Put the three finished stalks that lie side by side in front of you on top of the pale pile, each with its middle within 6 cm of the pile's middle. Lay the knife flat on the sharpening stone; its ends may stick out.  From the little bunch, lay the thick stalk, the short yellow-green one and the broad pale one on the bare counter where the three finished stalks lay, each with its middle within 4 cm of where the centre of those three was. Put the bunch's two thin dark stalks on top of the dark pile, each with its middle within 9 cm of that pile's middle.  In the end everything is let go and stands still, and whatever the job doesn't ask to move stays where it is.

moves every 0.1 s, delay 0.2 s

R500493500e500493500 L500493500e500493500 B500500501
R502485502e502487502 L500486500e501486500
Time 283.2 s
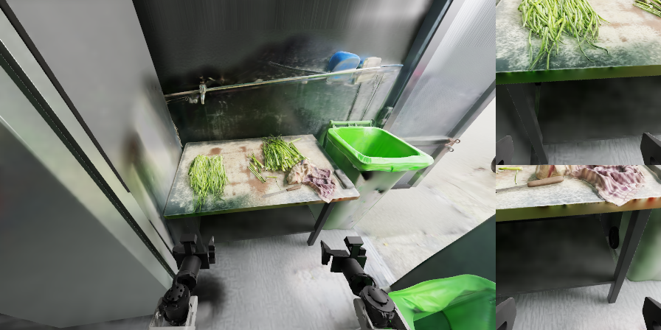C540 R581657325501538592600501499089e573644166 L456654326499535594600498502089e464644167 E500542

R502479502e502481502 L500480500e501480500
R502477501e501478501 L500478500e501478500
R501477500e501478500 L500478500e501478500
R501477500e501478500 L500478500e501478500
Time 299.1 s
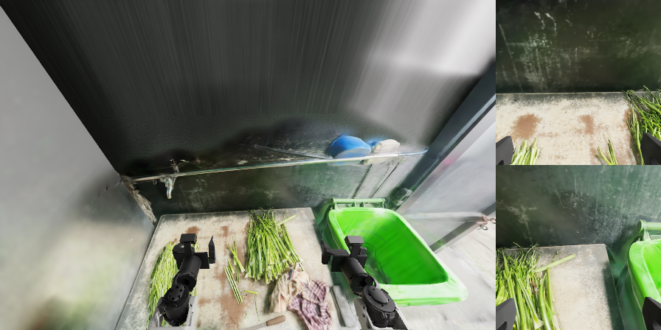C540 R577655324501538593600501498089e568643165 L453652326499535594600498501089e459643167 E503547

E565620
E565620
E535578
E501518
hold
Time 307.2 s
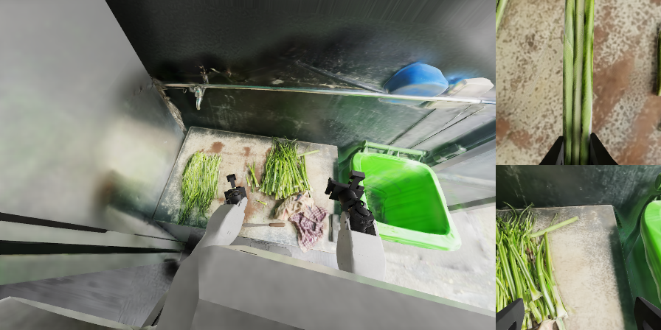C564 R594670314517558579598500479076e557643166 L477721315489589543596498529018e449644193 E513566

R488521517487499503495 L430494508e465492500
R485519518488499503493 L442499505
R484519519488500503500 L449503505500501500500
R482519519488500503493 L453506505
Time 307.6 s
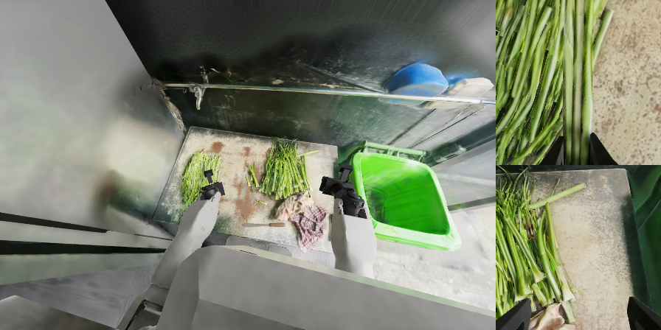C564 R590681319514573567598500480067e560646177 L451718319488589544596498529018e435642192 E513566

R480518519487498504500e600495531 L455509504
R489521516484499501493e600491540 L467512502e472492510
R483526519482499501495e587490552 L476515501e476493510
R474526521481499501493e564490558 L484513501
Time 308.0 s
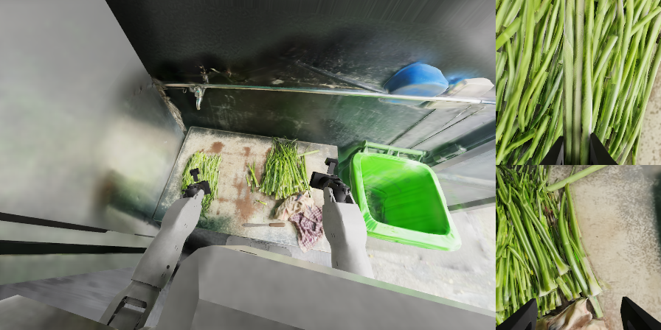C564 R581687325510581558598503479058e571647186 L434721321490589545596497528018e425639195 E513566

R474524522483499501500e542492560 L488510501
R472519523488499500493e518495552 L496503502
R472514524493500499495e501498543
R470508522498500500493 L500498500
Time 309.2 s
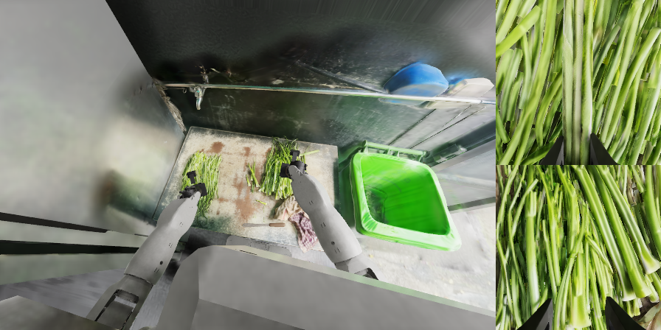C564 R549702338506592538598501481037e580646215 L429727321489589544596498528018e418638197 E513566

R502499501
R501499501
R501499501
R501499501
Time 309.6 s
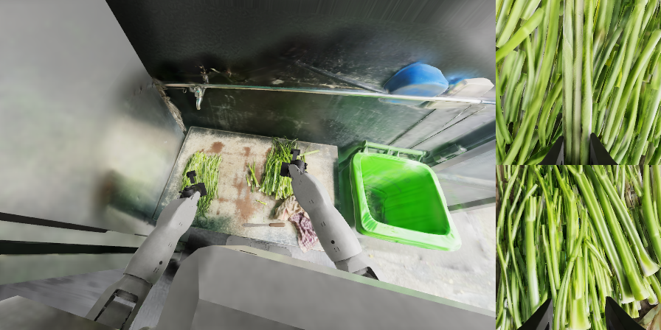C564 R550702339507592538598501480037e579646216 L428727321488589544596499528018e418638198 E513566

R501498501
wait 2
R487499503500498500500 L501499500500500500514
R475500505499496500500 L500499500500500500513
R458503507499493500500 L500498500500500500509
R444504508500491501500 L501497500
R437509507500487502500 L500487500
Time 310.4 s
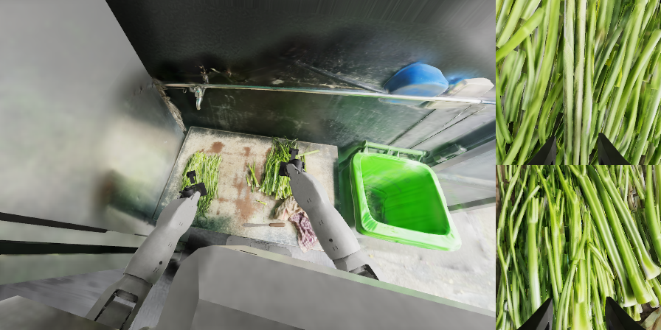C564 R544703340508592538599498484037e577646218 L429727321488589544596499528029e418638197 E513566

R438513507499486501500 L500478498
R443516507499486500500 L501467493502499501505
R446518507500486500500 L502462487504498502505e492489477
R451518506500487500500 L505463481504498502508e493487473
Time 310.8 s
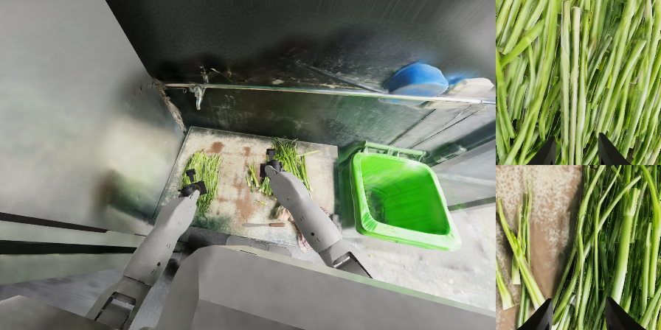C564 R519709341499593537600500504037e571645226 L429718321487588546596499528031e417636194 E513566

R457520505500489500500 L506467478503498502506
R465521504500491500500 L504472479502499502500
R471522503500493499500e492490526 L504476481
R479521502499495499500e495490524 L504487487
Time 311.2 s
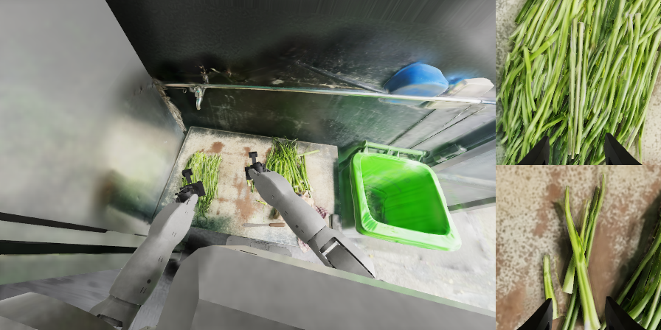C564 R501718341492593537598501520037e566643235 L431704315484585550595500531039e415633186 E513566

R485519505499496500500 L500496494
R495515507501498500500 L500500498
R497513504501498500500 Le507501497
R497508499 Le507501497
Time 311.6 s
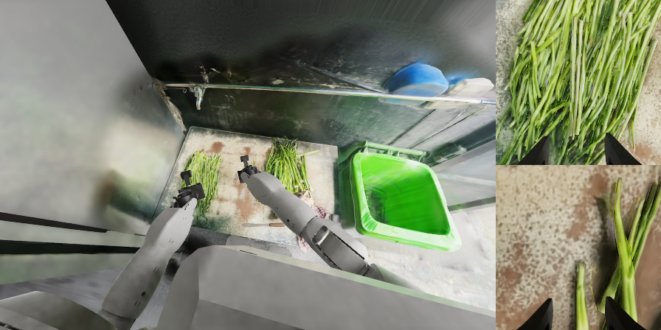C564 R495726342490593536597500525037e564640241 L432701312484585550595500530039e415631182 E513566

R498503498
R498499499
R497499499
R497499499
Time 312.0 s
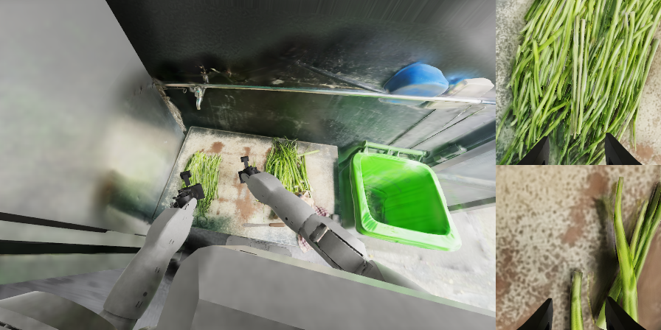C564 R495729342490593536596500527037e563640243 L432701311483585550595500531039e416631181 E513566

R497499499
R498499499
R499499499
hold
hold
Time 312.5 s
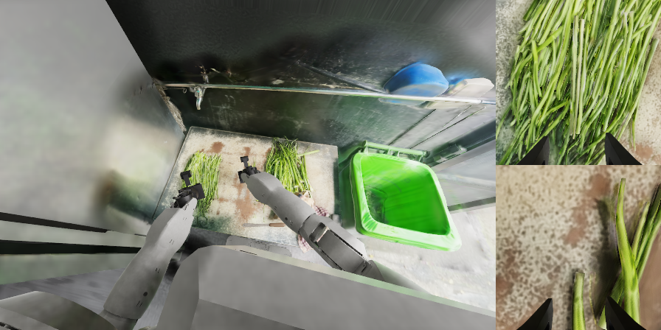C564 R495729342490593536596500527037e562640243 L432701311484585550595500531039e417631181 E513566

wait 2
R499502501500500500495
R497504502500501500495
R497504501
R498503503
R499504504e500495510
R500505504e500494511
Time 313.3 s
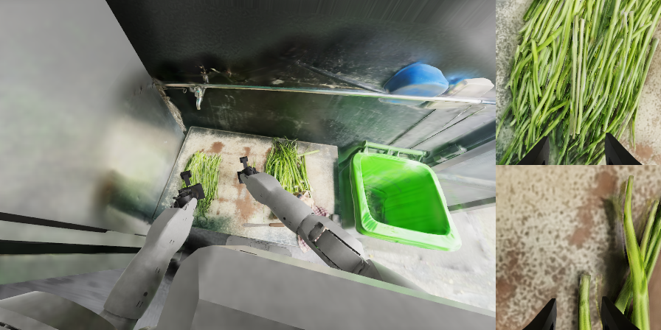C564 R493731342490593536597501526031e561639244 L432701311484585550595500531039e417631181 E513566

R501503505
R503504505
R501505503
R500503502
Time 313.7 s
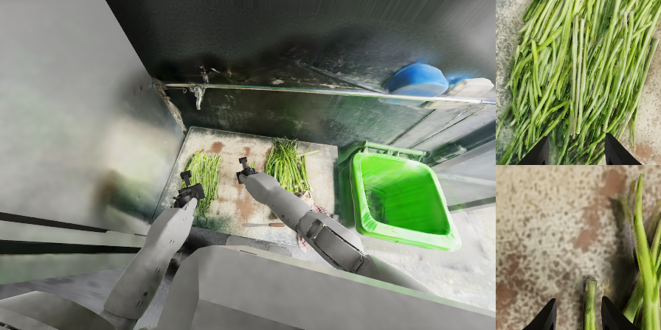C564 R493733343490593536597500526031e560638246 L432701311484585550595500531039e417631181 E513566

R500502501
R500501502
R501501502e502495507
R501502502e502495508
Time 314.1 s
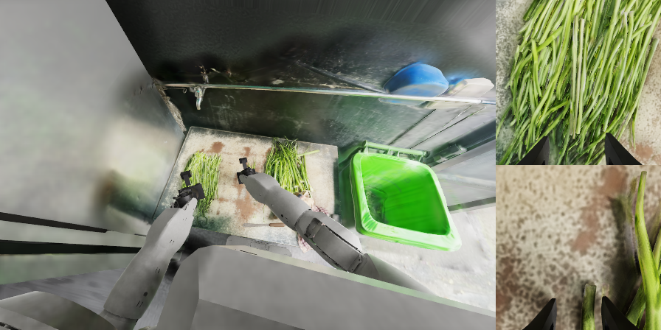C564 R493735343490593536597501526031e560638247 L432701311484585550595500531039e417631181 E513566

R502501503
R503502502
R503504501
R500500500
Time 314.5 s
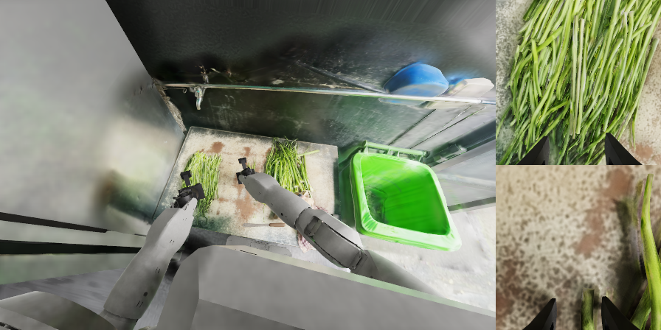C564 R492735343490593536596500527031e560637248 L432701311484585550595500531039e417631181 E513566

R500500500500500500500
hold
hold
R501501499500500500475
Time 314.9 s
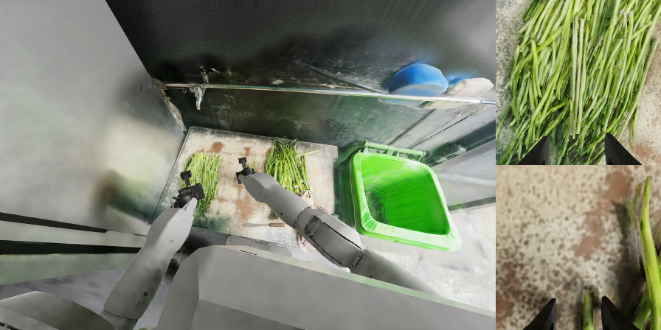C564 R492735343490593536596500527031e559637249 L432701311484585550595500531039e417631181 E513566

R500502499500500500475
R502501500500500499487
R503501501
R503501500
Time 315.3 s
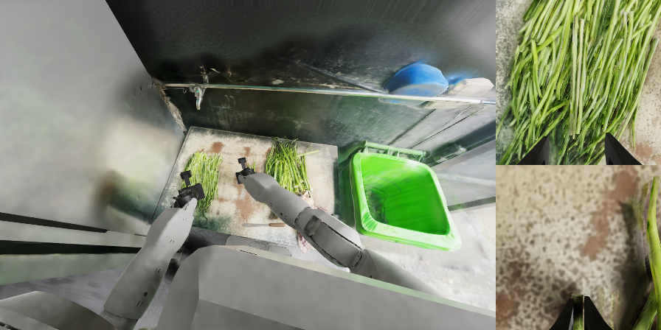C564 R491735343489593536596501527007e559637249 L432701311484585550595500531039e417631181 E513566

R503501500
R503502500
R503502499
R503501500
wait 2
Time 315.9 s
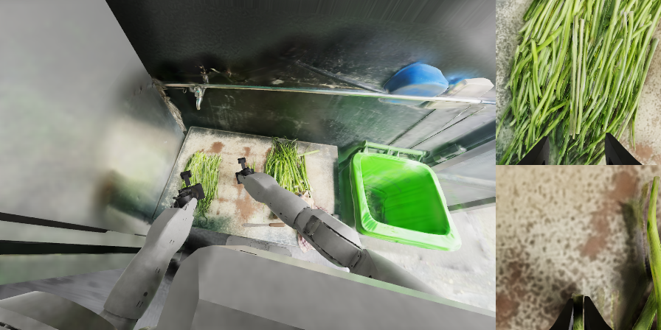C564 R491735343489593536596500527007e559637249 L432701311484585550595500531039e417631181 E513566

R501492498500500500495
R501484496500500500495
R498475485500500501495
R496474475500500501504
R494486461
R493497455
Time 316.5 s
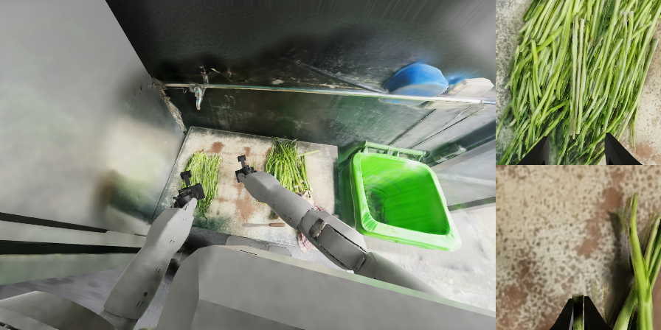C564 R491725341490592539596499527007e564639245 L432701311484585550595500531039e417631181 E513566

R495508459498499501500
R497514466e509505484
R498516479
R500516489
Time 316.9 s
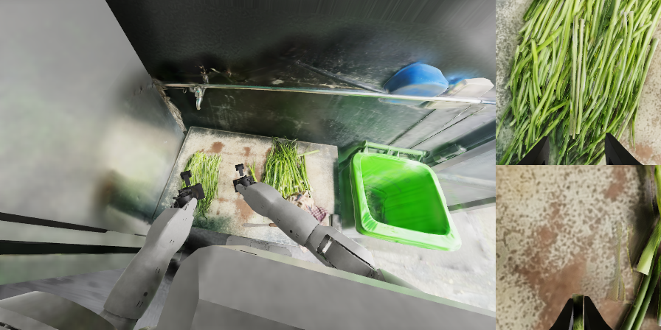C564 R489727327489592537596500528007e569642236 L432701311484585550595500531039e417631181 E513566

R501511498
R500508500
R497502500
R496498501
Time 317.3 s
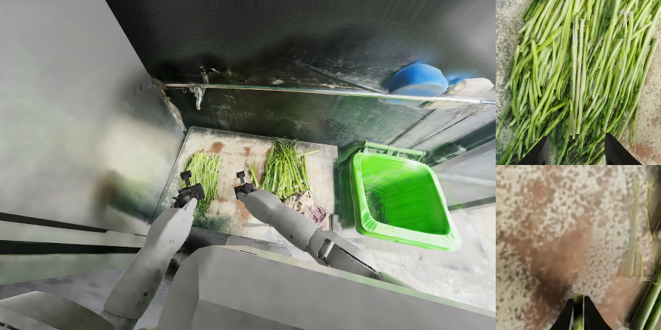C564 R491735322490593536596500527007e570643234 L432701311484585550595500531039e417631181 E513566

R497497501
R497497501
R497497501
R497497501
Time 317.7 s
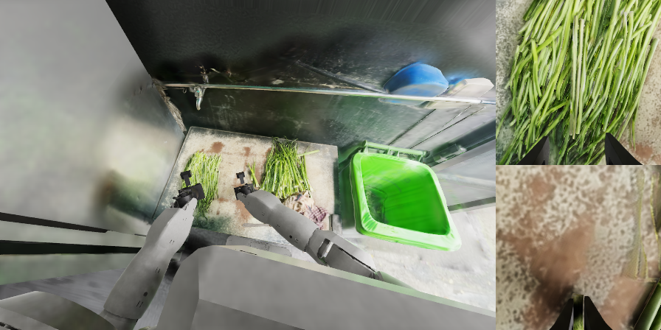C564 R490735321490593536596500528007e569643234 L432701311484585550595500531039e417631181 E513566

R498497501
R499498501
hold
R500499501500500500514
R500498501500500500513
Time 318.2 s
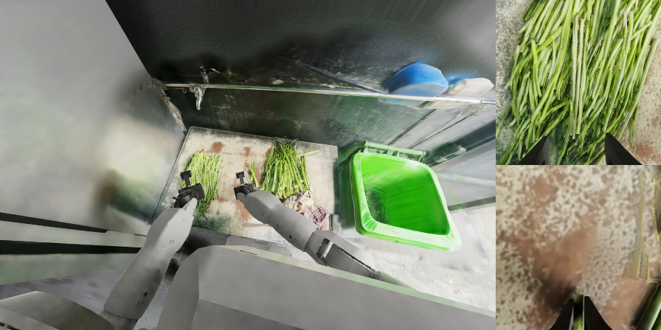C564 R490735321489593536596500528007e569643234 L432701311484585550595500531039e417631181 E513566

R500497501500500500509
R500497500
R502489505
R505481510
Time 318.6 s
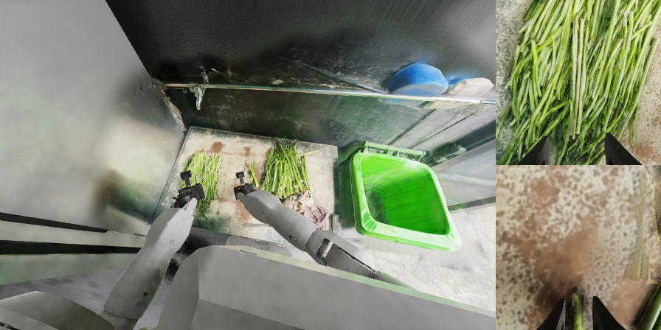C564 R489734322489593536596501528019e569643234 L432701311484585550595500531039e417631181 E513566

R509476526500498500500
R515477540501497499500
R521482550501496498508
R523487553501496498508
